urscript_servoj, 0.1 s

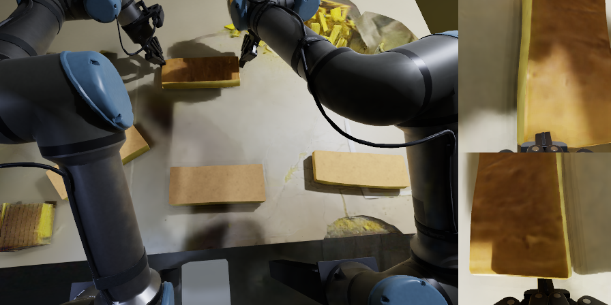R joints -72 -146 -53 -82 116 -72, 740 -94 26, -29 38 -88, 95 0 -32, 0. L joints -84 -144 -56 -90 70 96, 744 176 24, -28 -39 -88, -95 0 31, 0. Camera 133 20 744, 35 -6 -93, -8 -100 3
servoj([-1.2590, -2.5510, -0.9252, -1.4376, 2.0262, -1.2486]) # right
rq_move(255) # right
servoj([-1.4606, -2.5140, -0.9697, -1.5623, 1.2295, 1.6707]) # left
rq_move(255) # left

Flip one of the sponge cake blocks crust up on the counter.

servoj([-1.2692, -2.5314, -0.9352, -1.4455, 2.0278, -1.2608]) # right
rq_move(254) # right
servoj([-1.4492, -2.5005, -0.9660, -1.5859, 1.2306, 1.6830]) # left
